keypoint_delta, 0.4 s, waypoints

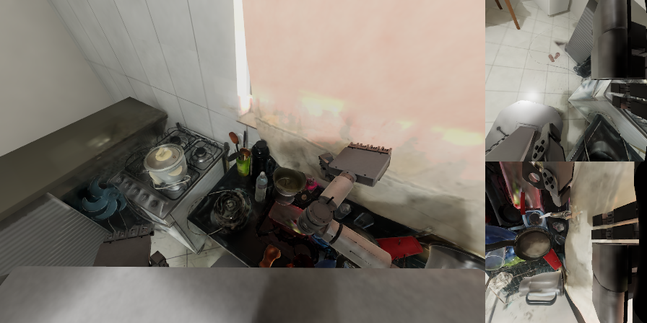R 393 517 365, 29 95 -8, -96 29 -2, 72, tips -106 -35 153, -141 -109 152, -120 -131 154, -52 -80 42, -34 -101 42. L -324 644 105, -12 97 -21, -86 0 52, 129, tips -106 23 157, -177 161 136, -153 183 138, -46 83 41, -29 103 40. Base. Camera 915, -1 76 66, 100 1 0

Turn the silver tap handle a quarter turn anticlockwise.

R504507510496501498505499498r500500499l500500500 L500500500504500497496501502t500500500i500500500m500500500r500500499l500500500 B500500500
